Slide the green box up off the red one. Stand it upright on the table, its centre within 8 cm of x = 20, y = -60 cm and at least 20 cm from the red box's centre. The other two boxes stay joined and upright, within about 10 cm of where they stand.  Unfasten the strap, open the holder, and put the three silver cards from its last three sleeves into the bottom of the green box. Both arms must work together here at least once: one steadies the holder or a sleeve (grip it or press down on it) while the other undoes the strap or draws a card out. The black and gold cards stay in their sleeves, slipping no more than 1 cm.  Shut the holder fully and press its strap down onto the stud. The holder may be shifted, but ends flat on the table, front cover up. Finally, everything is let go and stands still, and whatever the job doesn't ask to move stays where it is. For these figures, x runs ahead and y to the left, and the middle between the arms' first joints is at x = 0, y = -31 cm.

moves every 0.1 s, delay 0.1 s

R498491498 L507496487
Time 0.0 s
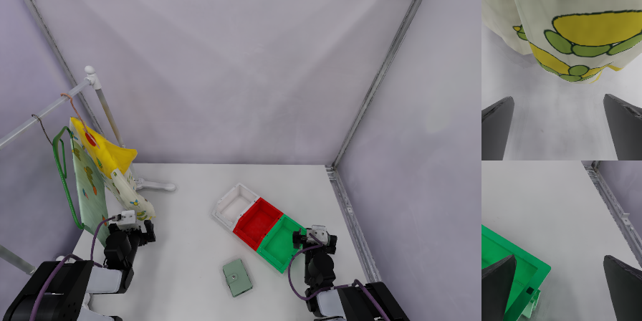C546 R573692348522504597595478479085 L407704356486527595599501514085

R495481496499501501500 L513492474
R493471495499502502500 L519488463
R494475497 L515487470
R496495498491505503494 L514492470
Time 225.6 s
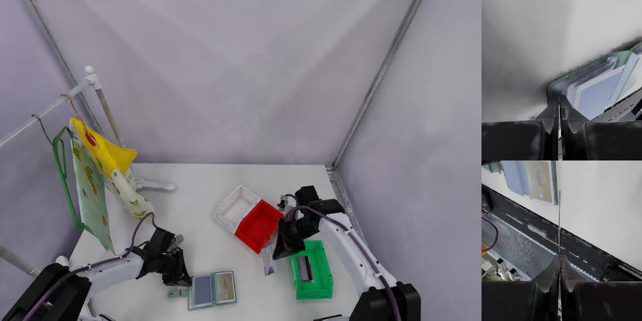C546 R532679318443582498582557509000 L462719308554584509583446516000

R547505498495500492500 L498502499
R541506498494501492500 L498502499
R540509497493499493500 L498502499
R540511495492498493500 L498502499
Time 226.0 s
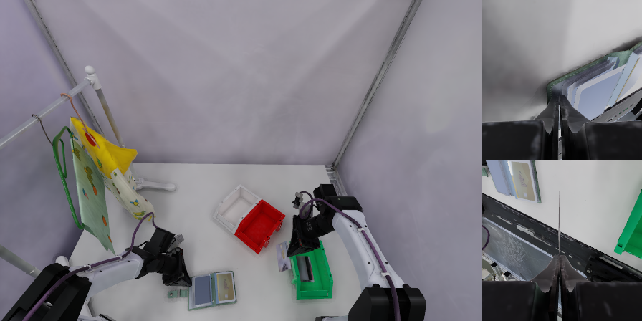C546 R544677320446584502584553507000 L462719308554584509583446516000

R547511497492500493500 L498502499
R540511497492500494500 L498502499
R538515496492499494500 L498502499
R537520495492499495500 L498502499
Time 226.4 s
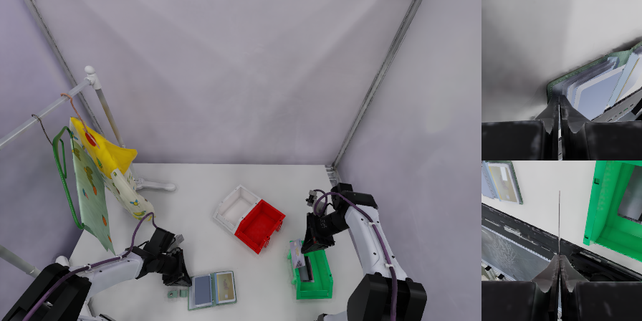C546 R556678323449586505586550505000 L462719308554584509583446516000

R535521495492500495500 L498503499
R529532495492500496500 L498502499
R519542494492498497500 L498502499
R513549493493497497500 L498502499
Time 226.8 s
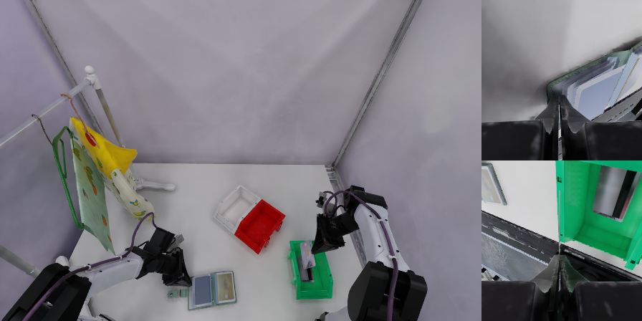C546 R564683324451587505587549503000 L462719308554584509583446516000

R509552492492498498500 L498502499
R508548494494498497500 L498502499
R506542495495499497500 L498502499
R505537494494499498500 L498502499
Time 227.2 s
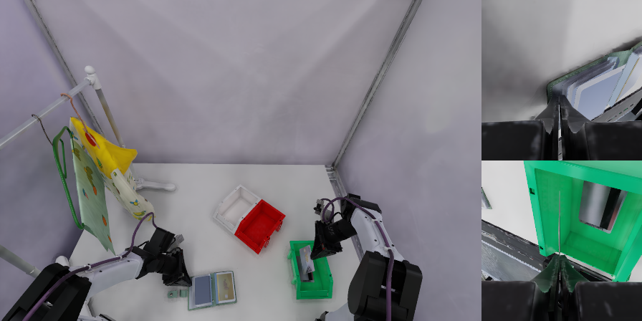C546 R565694324451587503587548503000 L462719308554584509583446516000

R504530493494499498500 L498502499
R504527492493499498500 L498502499
R503525490493500498500 L498502499
R502525489492500498500 L498503499
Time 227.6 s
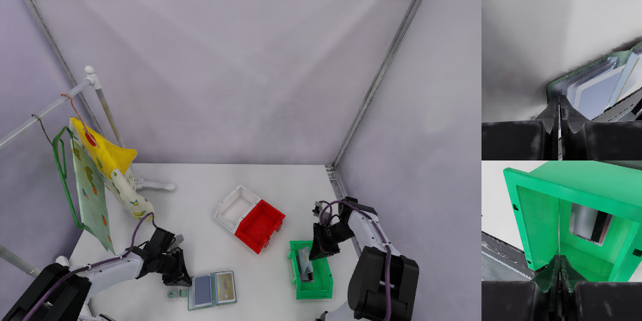C546 R566699325452588504588548505000 L462719308554584509583446516000

R502525487491500499500 L498502499
R502525487491500499500 L498502499
R502525487491500499500 L498502499
R502522487491500499500 L498503499
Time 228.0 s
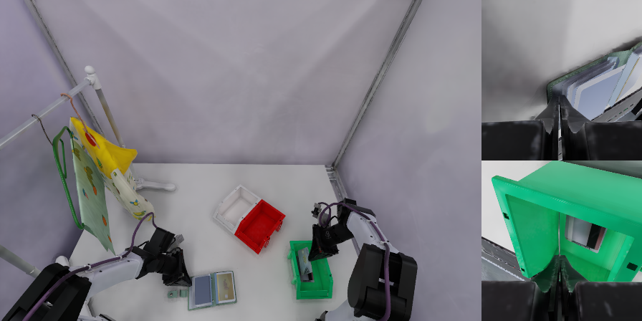C546 R566702325452588504588548504000 L462719308554584509583446516000

R502518487492500499500 L498502499
R501516486492500499500 L498502499
R501515485491500499500 L498503499
R501514485491500499500 L498503499
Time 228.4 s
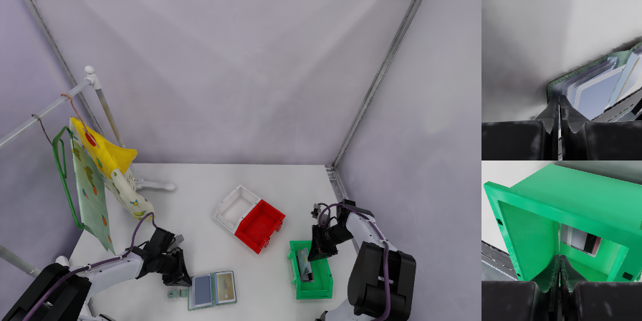C546 R566703326452588505588548505000 L462719308554584509583446516000

R501513485491500499500 L498502499
R501512486492500499500 L498502499
R501508490494500499500 L498502499
R501503496 L498503499
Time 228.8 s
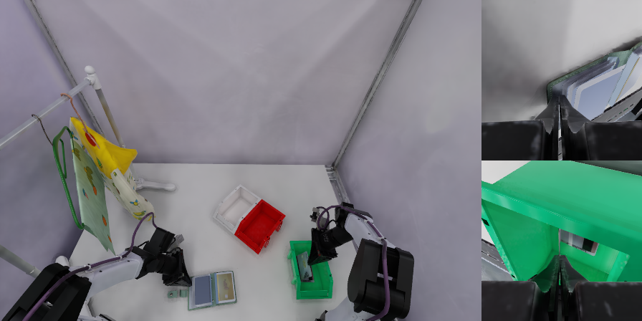C546 R566706322453588499588547502000 L462719308554584509583446516000

L498502499
L498502499
L498502499
L498502499
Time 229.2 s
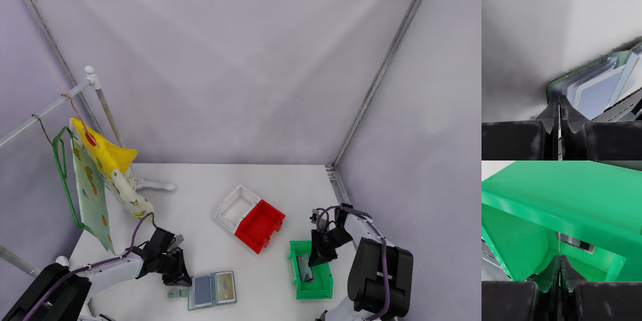C546 R567707322454589498589546502000 L462719308554584509583446516000

R499499501500500500517 L498502499
R499499501500500500517 L498503499
R499499501500500500515 L498503499
L498502499
L498502499
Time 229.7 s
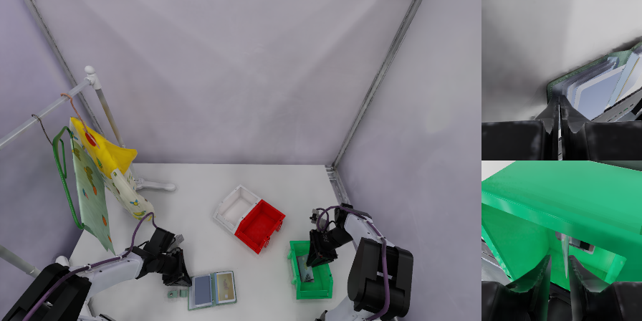C546 R567707322454589498589546502017 L462719308554584509583446516000

L498502499
L498503498
L498502499
L498502499
L498503499
L498503499
L498502499
L498503499
L498502499
L498503498
R502477499 L498502499
R505453499 L498502499
R497440498 L498503498
R488437492500499501500 L498503499
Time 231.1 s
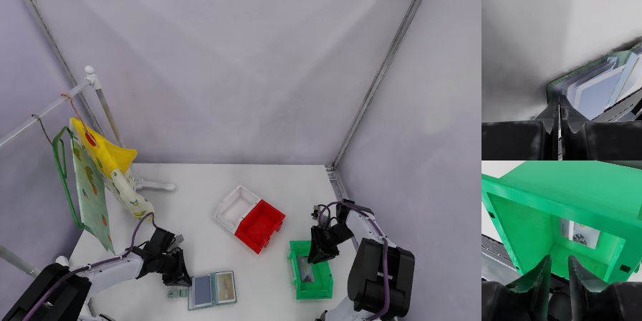C546 R568698325454589500589546502017 L462719308554584509582446516000

R471453483498498503500 L498502499
R458468480497497504500 L498502499
R450480481497497505500 L498503499
R448486484498498505500 L498502499
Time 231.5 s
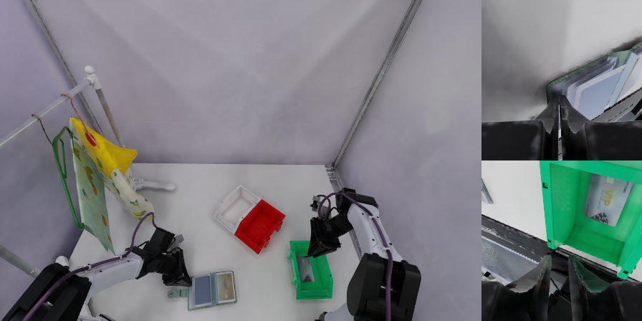C546 R559686323454589498589546506017 L462719308554584509582446516000

R449489485498500506500 L498502499
R449492487498501506500 L498502499
R462494492500502505500 L498502499
R462498493501502505500 L498502499
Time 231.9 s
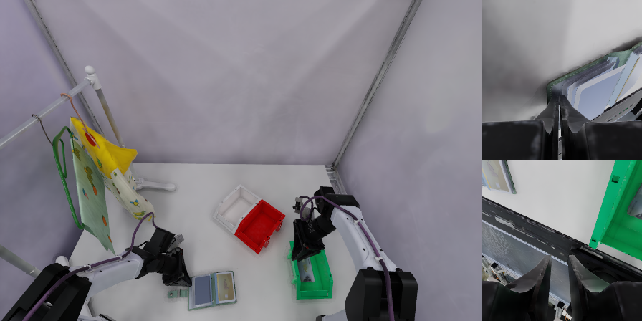C546 R544684318452587492587548508017 L462719308554584509582446516000

R460500494502501505500 L498502499
R454502493502500505500 L498503499
R449504493502499503512 L498503499
R450507495503500501512 L498502499
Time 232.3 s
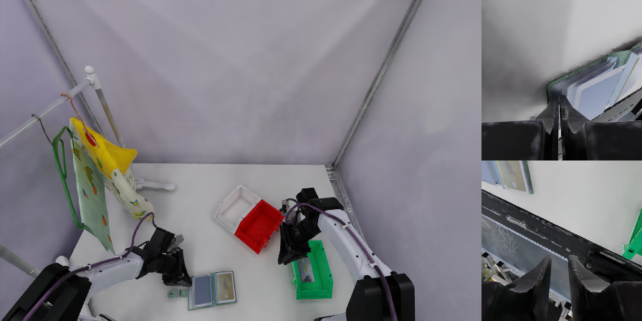C546 R533684315452587490587549510020 L462719308554584509582446516000

R459508497503502500508 L498502499
R462512498504502498512 L498503498
R464517499505503496512 L498502499
R467518500505502495509 L498503499
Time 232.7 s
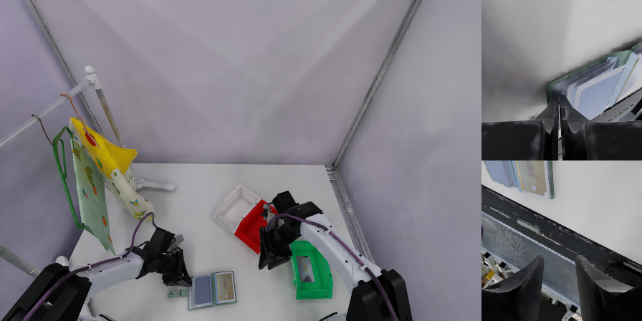C546 R519687312454588489587547513040 L462719308554584509582446516000

R465522499504501494513 L498503499
R464525501504502494512 L498502499
R467525502504502494509 L498502499
R464525501504501495512 L498503499
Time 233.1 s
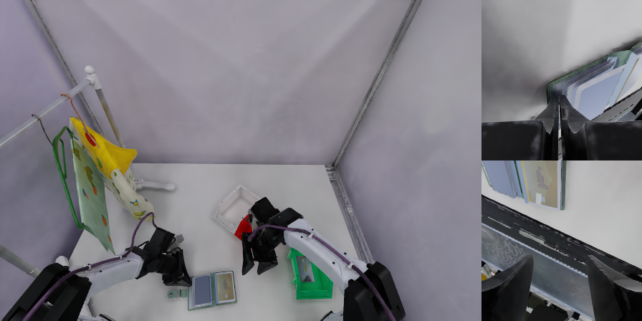C546 R509692309460591488590541515052 L462719308554584509582446516000

R464525502505502495512 L498503499
R465522503505501495509 L498502499
R467521505506501497512 L498503499
R471517509507502498511 L498502499
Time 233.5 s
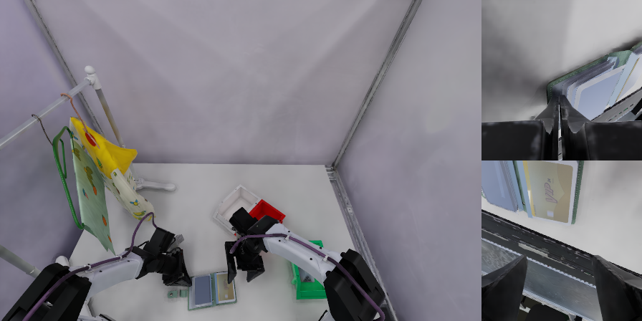C546 R500701306468594487593533517070 L462719308554584509582446516000

R476515510507502499508 L498502499
R480512509506502500500 L498502499
R484511509506501501510 L498502499
R487510509506501501510 L498502499
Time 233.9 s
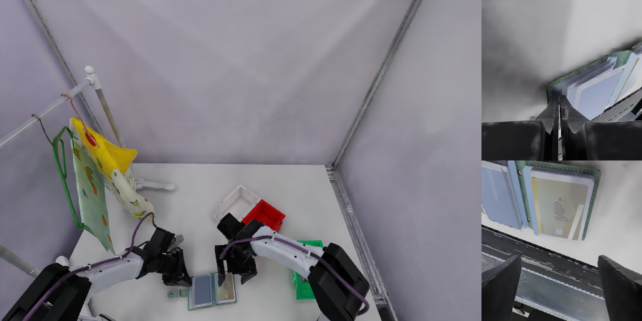C546 R496705306471595489594530517077 L462719308554584509582446516000

R489510509505501501507 L498503499
R491510507505501501500 L498503499
R492510506505500501500 L498502499
R492510506505500501500 L498502499
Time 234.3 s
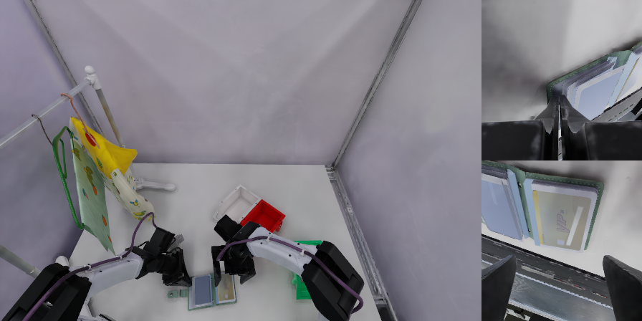C546 R494707307472595490594529517084 L462719308554584509582446516000

R493511504504500501500 L498502499
R495510504503500501500 L498503498
R496508503 L498502499
R498506502 L498503499
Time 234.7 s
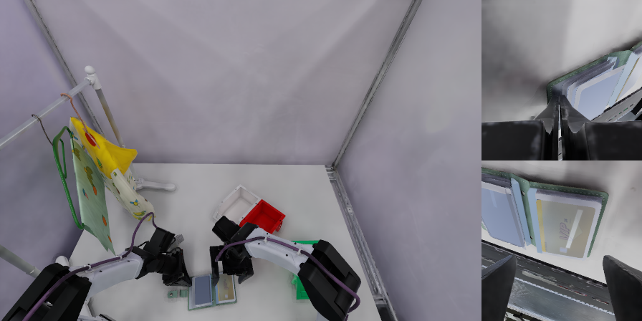C546 R493709307472595491594529517084 L462719308554584509582446516000

R498506502 L498503499
R499506501 L498502499
R499506501 L498502499
R500505501 L498502499
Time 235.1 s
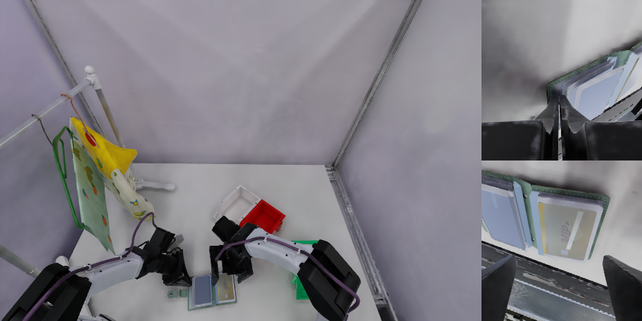C546 R493710308471595493594530517084 L462719308554584509582446516000

R499503501 L498503499
L498503499
L498503499
L498502499
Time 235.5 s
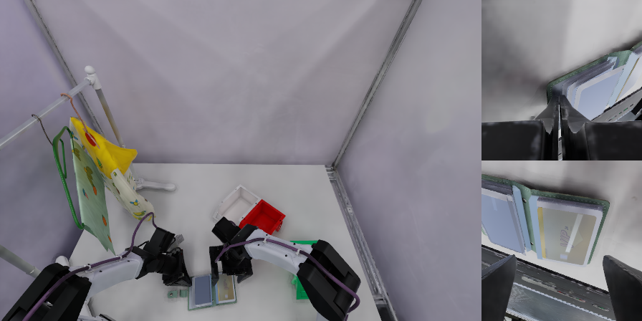C546 R492710308470595494594530518084 L462719308554584509582446516000

L498502499
L498502499
L498502499
L498503499
L498502499
L498502499
L498503499
L498503499
R500505502 L498502499
R498509505 L498502499
R497511507500501499500 L498502499
R496510509 L498503498
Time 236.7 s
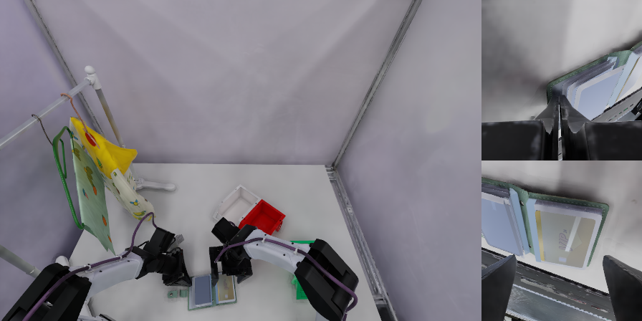C546 R493713308472596492594529517084 L462719308554584509582446516000

R496507510 L498503499
R495505511502501502500 L498502499
R495502510502501502500 L498502499
R495503508502501502500 L498502499
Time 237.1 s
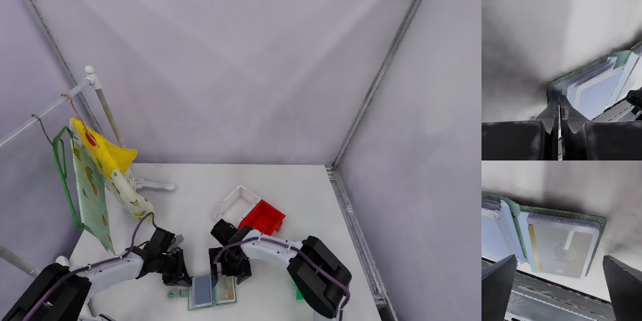C546 R492716308473596492595528517084 L462719308554584509582446516000

R496504507502501502500 L498502499
R496503507502501502500 L498502499
R497503506 L498503499
R498501505 L498502499
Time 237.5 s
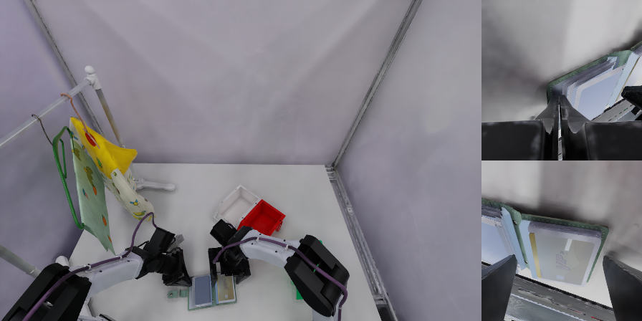C546 R491717309473596492594528517084 L462719308554584509582446516000

R498501505 L498502499
R498501505 L498503499
R499501505 L498503499
R498501505 L498502499
R498501505 L498502499
R498501505 L498503499
R497501504501501502500 L498502499
R495500504501501503500 L498502499
R493499504501501504500 L498503499
R492498504501501505500 L498503499
R490497504500501506500 L498503498
R489495504500500507500 L498502499
R489494504500500507500 L498502499
R490494503500500507500 L498502499
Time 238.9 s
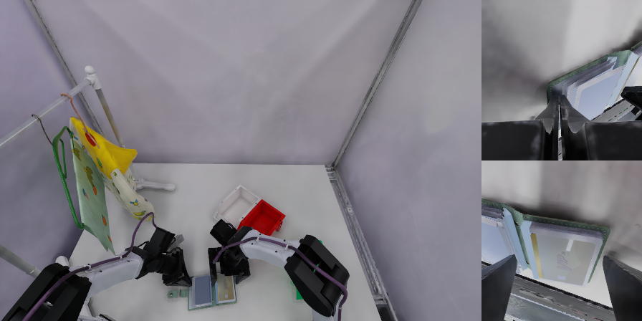C546 R490717309471595493594530517084 L462719308554584509582446516000

R493495502500500505500 L498503499
R493495502500500505500 L498503499
R493494503500500505500 L498502499
R493494503500500505500 L498502499
R493493503500500505500 L498503499
R493493502500500505500 L498503499
R493492502500500505500 L498502499
R493492502500500505500 L498503499
R493491503500500505500 L498502499
R493491503500500505500 L498502499
R493491503500500505500 L498503499
R493490503500500505500 L498503499
R492488502500500506500 L498502499
R491487502500500507500 L498503499
R491484502500500509500 L498502499
R492481502499500511500 L498503499
R492478502499500514500 L498502499
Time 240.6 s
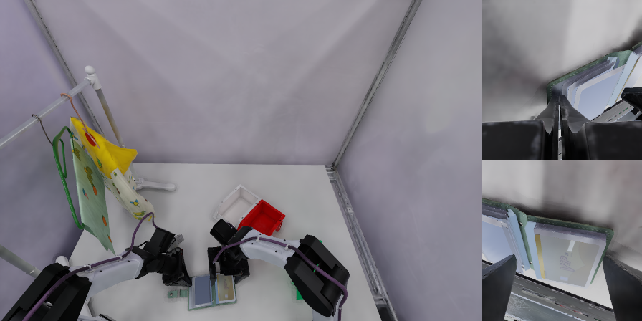C546 R490716309470595492594531516084 L462719308554584509582446516000

R491476501499500515500 L498502499
R491478502500499513500 L498502499
R490481502501499511500 L498502499
R492486502502499508500 L498503499
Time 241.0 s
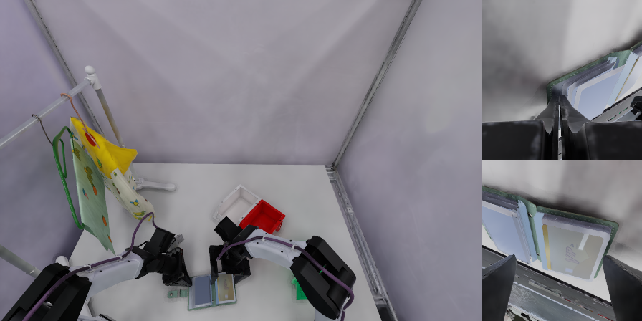C546 R490713309463592490591538514084 L462719308554584509582446516000

R493488503502499507500 L498503499
R493487503502499507500 L498502499
R493487503502499507500 L498502499
R493488503502499506500 L498503499
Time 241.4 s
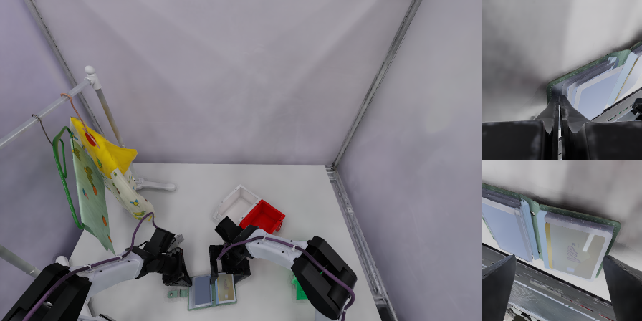C546 R490713309462592490591540514084 L462719308554584509582446516000

R493490503502499505500 L498503499
R494494503501499504500 L498502499
R494497503501499503500 L498502499
R494497502501499503500 L498502499
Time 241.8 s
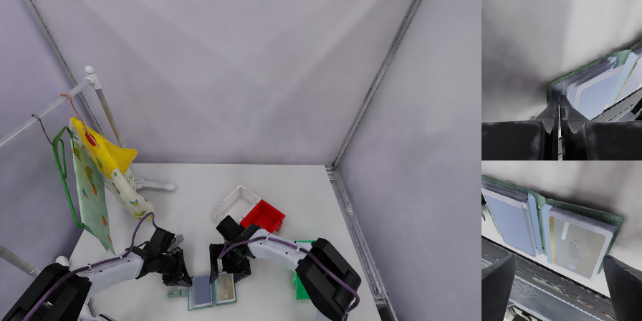C546 R490711309460591490590542514085 L462719308554584509582446516000

R494498502 L498503499
R494498503 L498503499
R495494501501500506500 L498502499
R495490500500500509500 L498502499
R495485498499500514492 L498502499
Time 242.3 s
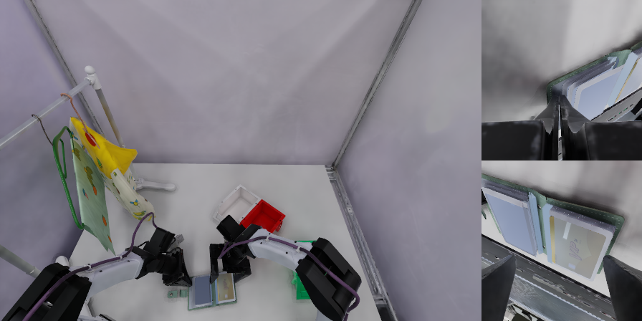C546 R490710309458590490589543514085 L462719308554584509582446516000

R494481497498500518492 L498503499
R493479496497499521486 L498503499
R492478496496499523491 L498502499
R497486493494500517482 L498503499
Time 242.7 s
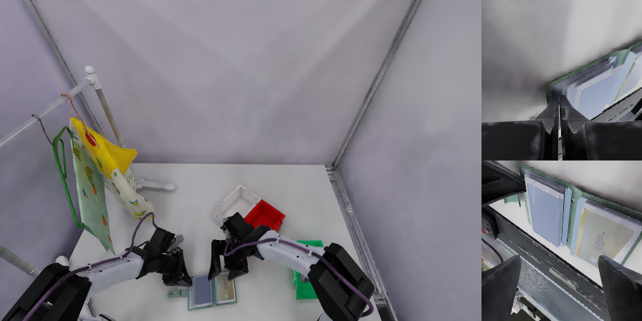C546 R485701309436576490574565517070 L462719308554584509582446516000

R499492493492502513487 L498502499
R492498491493502507482 L498502499
R487502490493502503490 L498502499
R484508490494503498486 L498502499
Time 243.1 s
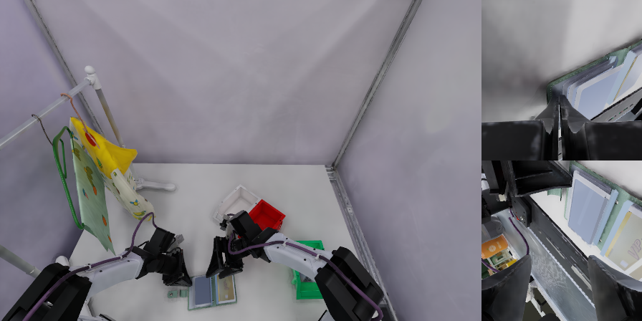C546 R481695309423563487561578516049 L462719308554584509582446516000

R481515490494503495492 L498502499
R480523490494503491491 L498502499
R482528494495504488500 L498502499
R489528499496506487500 L498502499
